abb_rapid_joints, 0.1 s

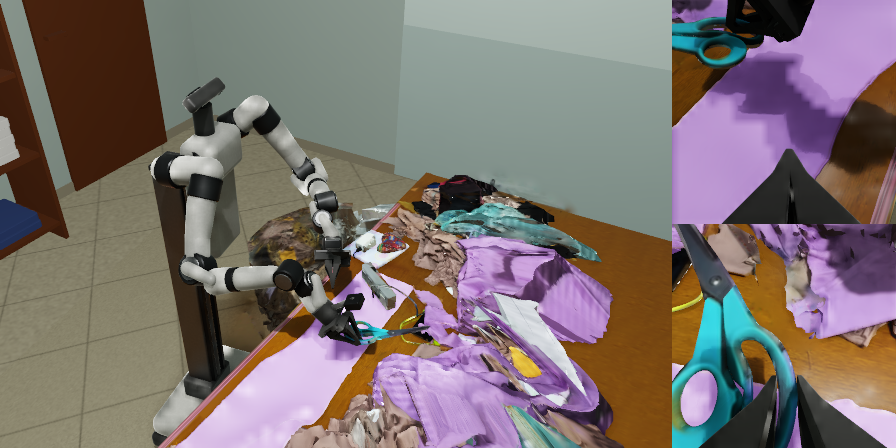R joints -11 36 9 -107 36 61 -4, 581 -361 64, 75 3 -66, 4 -100 0, 13. L joints -32 8 -49 -103 25 49 -15, 463 -211 95, 28 -78 -55, -94 -34 1, 0. Camera 911 -1460 1207, -27 78 -56, 94 33 0
T_ROB_R: MoveAbsJ [-11.3,35.6,9.3,-106.5,36.0,61.3,-3.7], vmax, fine, tool0;
T_ROB_R: g_MoveTo 13.0;
T_ROB_L: MoveAbsJ [-31.8,8.1,-48.8,-102.7,25.4,48.7,-14.8], vmax, fine, tool0;
T_ROB_L: g_MoveTo 0.0;

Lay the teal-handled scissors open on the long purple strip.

T_ROB_R: MoveAbsJ [-3.2,34.2,14.6,-117.3,39.5,66.3,2.8], vmax, fine, tool0;
T_ROB_R: g_MoveTo 0.0;
